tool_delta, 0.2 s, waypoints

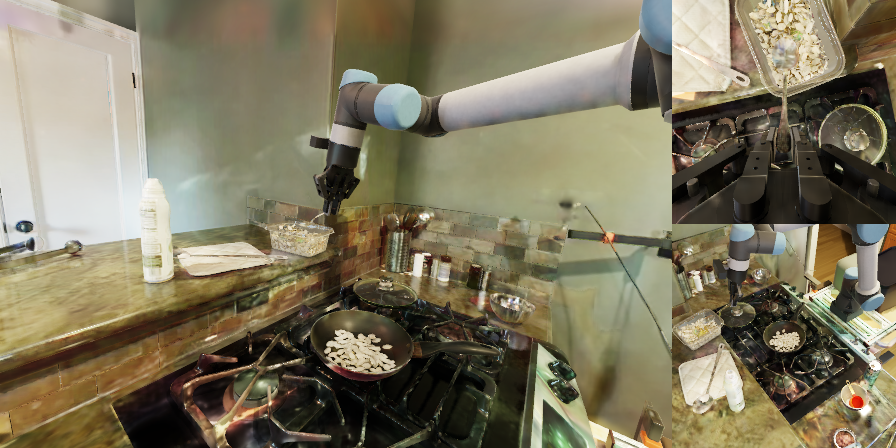R -5 87 678, -15 97 18, 77 0 64, 15. Camera 414, 1 19 98, 100 -7 0

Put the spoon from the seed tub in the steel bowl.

R461501452500500500485
